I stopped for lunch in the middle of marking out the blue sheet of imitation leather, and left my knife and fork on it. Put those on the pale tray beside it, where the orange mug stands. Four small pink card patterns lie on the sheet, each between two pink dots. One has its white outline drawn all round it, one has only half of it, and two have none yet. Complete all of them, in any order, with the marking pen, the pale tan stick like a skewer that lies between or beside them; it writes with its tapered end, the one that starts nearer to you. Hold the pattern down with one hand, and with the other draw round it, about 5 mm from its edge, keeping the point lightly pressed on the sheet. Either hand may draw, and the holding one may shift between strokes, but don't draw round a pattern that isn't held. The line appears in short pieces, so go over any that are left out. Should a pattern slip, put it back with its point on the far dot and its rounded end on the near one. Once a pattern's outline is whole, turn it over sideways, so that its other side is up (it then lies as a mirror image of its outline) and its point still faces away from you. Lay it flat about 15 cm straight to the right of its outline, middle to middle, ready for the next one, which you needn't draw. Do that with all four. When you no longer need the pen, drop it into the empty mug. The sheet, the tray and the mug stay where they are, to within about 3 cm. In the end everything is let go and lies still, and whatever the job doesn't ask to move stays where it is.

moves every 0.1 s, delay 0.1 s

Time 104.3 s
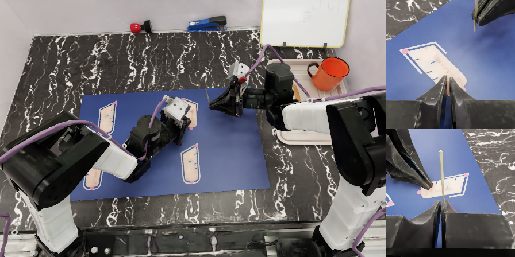C564 R512659346403519517518502598003 L497673341563527573575500434000

R500503499 L483550475483500512500
R500503500 L483550475483500512500
R500502500 L483551475483500513500
L483551475482500513500
L483551475482500513500
L483551475482500513500
L483550475483500513500
L483550475483500512500
R500501497503505499498 L488537482487500509500
R500501493507509498498 L492525490491500506500
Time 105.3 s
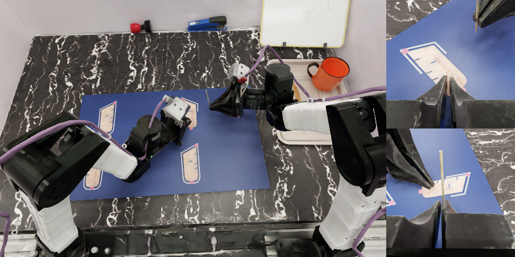C564 R512661345404520518519503598003 L497673341563527573575500434000

R500500493507509498498 L492525490491500506500
R498491498512511498498 L496511494495500504500
R495484501516512498498 L499497498499500501500
R496486501514511499498 L499496498
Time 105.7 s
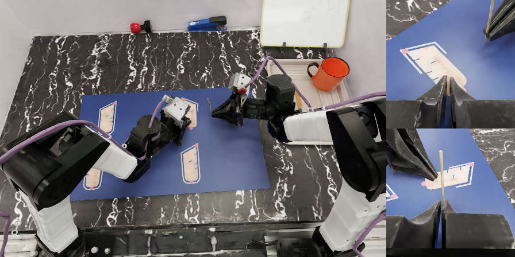C564 R513663342406522526526498596003 L497673341563526573575500434000

R497487504511508500498 L500486498
R498487510509506501498 L500476499499500500500
R499489510506505501498 L500475501495500500500
R498491507505503501498 L500475504492500498500
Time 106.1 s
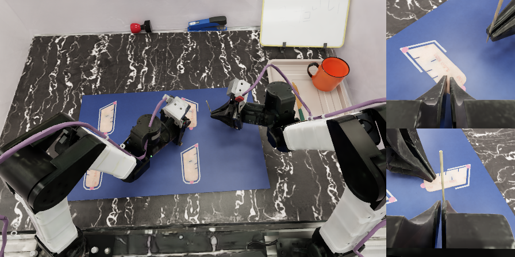C564 R513662341408521532531491595003 L496672340563530572575500434000

R498492505503503501498 L501478507490500497500
R498493503503502501498 L499483508487500497500
R498494502 L500484509481500496500
R498496500 L501481512476500495500
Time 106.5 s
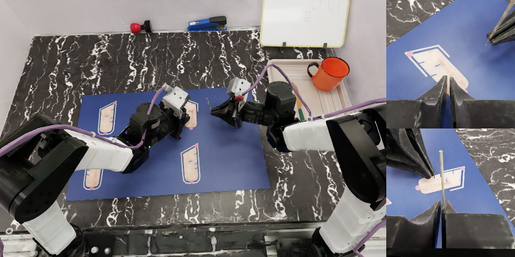C564 R512661343408519535533488594003 L496669345563539567576491435000

R499497500 L502480512473500493500
L501482507471500493500
L500490500469501493500
L500496496467502494500
